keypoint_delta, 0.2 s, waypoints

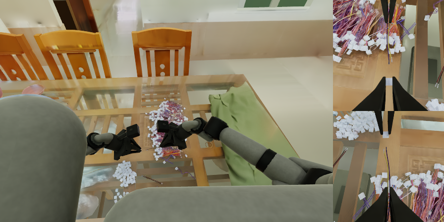R -16 592 366, -70 71 -11, -15 0 99, 3. L -116 592 346, 69 71 14, 19 1 -98, 8. Base. Camera 654, 0 73 69, 100 0 0

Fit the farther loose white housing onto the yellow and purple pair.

R500499500498500505500500496 L502500499498500508500501494 B500500500
